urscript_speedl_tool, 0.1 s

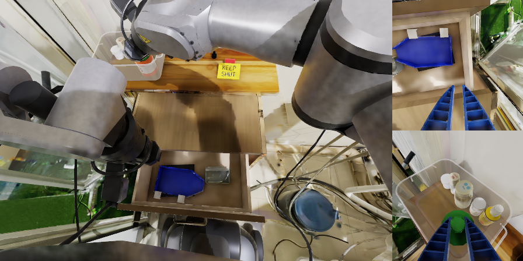R -208 351 435, -54 64 55, 71 0 70, 22. L -191 444 116, -13 99 2, -98 -13 14, 14. Camera 444, -8 91 40, 100 9 0

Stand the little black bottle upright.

speedl(in_tool([-0.003, 0.000, 0.003, 0.00, 0.00, 0.00]), a=5) # right
rq_move(255) # right
speedl(in_tool([0.000, 0.000, 0.000, 0.00, 0.00, 0.00]), a=5) # left
rq_move(221) # left
